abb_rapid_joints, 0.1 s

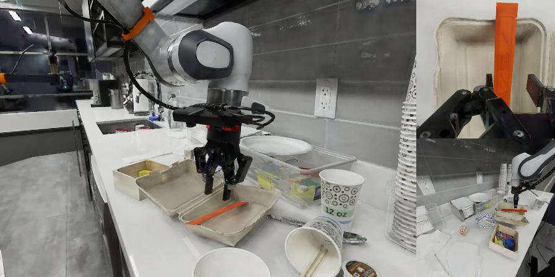R joints 4 9 -17 -127 -3 126 -22, 484 -119 83, -19 -3 -98, -18 98 1, 45. Camera 130 -491 330, 64 73 -23, 75 -67 -2
MoveAbsJ [3.9,8.9,-16.6,-127.0,-2.6,126.5,-22.1], vmax, fine, tool0;
g_MoveTo 45.0;

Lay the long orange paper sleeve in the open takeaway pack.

MoveAbsJ [4.3,2.6,-16.6,-123.3,-5.2,115.9,-20.8], vmax, fine, tool0;
g_MoveTo 44.7;
